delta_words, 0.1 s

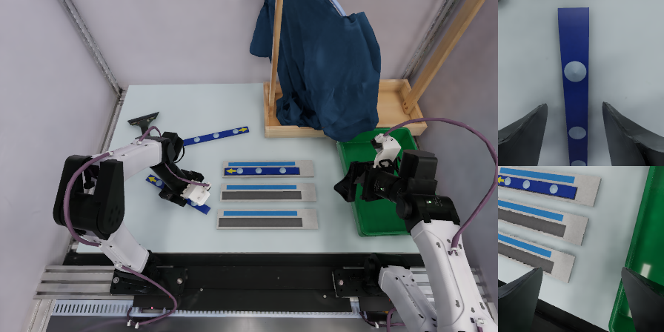R 262 687 350, -40 60 70, 92 29 27, 88. L -219 828 385, 34 92 -17, -49 2 -87, 57. Camera 858, -2 86 51, 100 2 0

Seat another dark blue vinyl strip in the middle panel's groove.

R right 0 open 1 L left 1 down 10 near 1 tipnear 1 tipleft 1 open 1
